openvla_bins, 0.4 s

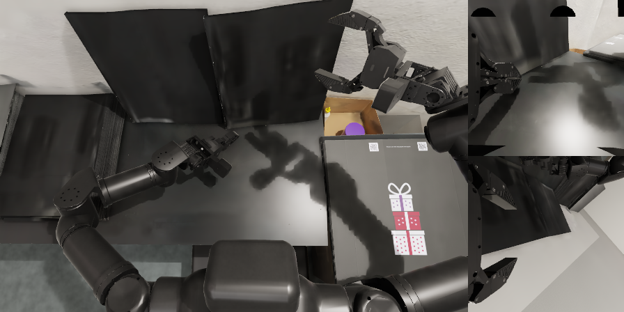R 185 -248 637, -76 -46 45, 7 -75 -66, 108. L 2 -78 1104, 58 -39 71, -39 64 67, 0. Camera 1083, -6 -26 -96

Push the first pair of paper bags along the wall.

128 128 128 128 128 128 255 152 106 138 128 129 131 1
